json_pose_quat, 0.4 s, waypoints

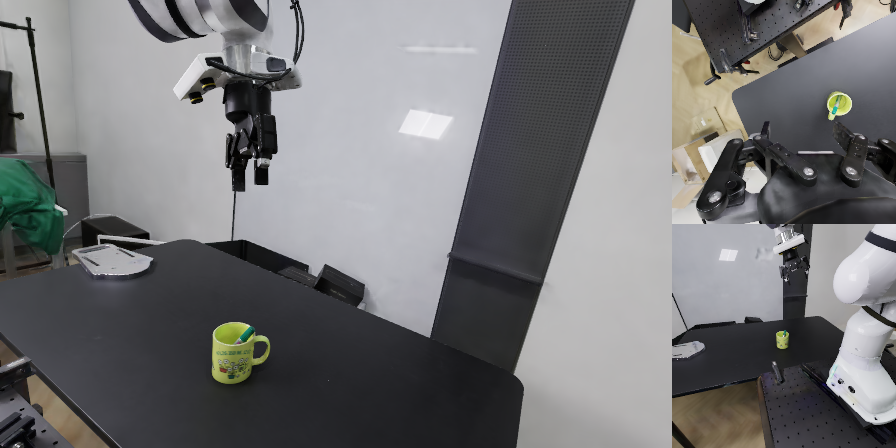R 426 31 429, -21 -29 -94, 40 85 -35, 88. Camera -19 -358 556, 86 43 -28, 48 -87 14
{"arm": {"position": [0.426, 0.031, 0.429], "rotation": [0.070, -0.219, -0.959, 0.166], "gripper": 0.088}}

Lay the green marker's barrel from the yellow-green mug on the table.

{"arm": {"position": [0.506, 0.043, 0.262], "rotation": [-0.076, -0.398, -0.903, 0.140]}}
